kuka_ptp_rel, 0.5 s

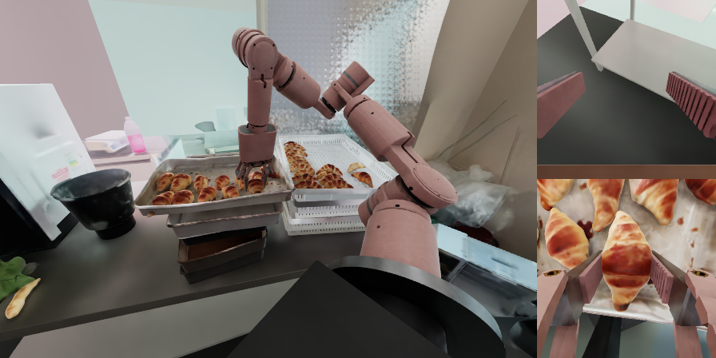R joints 28 50 22 -90 100 122 95, 403 -331 286, 26 -13 -96, -43 -90 0, 44. L joints -80 -97 93 -99 19 43 -26, 570 467 -173, 73 4 -68, 4 -100 -2, 81. Torso joints 81. Base. Head -44 29. Camera 37 -34 567, 63 -61 -49, -70 -72 0

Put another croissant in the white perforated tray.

R: PTP_REL {A1 4.25, A2 1.53, A3 -0.59, A4 5.92, A5 0.67, A6 2.90, A7 -3.42}
R: GRIP(43.0)
